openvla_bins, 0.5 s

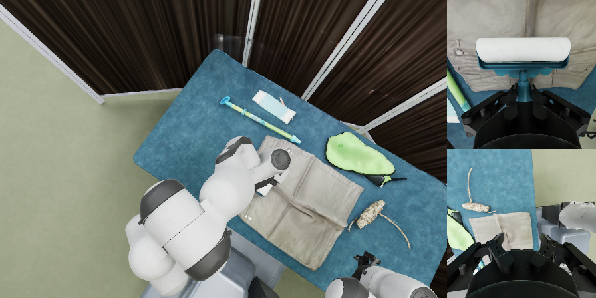R 390 381 857, -2 22 98, -65 74 -18, 85. L 139 77 1176, -12 14 98, -59 79 -18, 26. Camera 1219, 0 -22 -98

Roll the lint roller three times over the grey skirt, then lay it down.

128 128 128 128 128 128 255 128 128 128 128 128 128 1
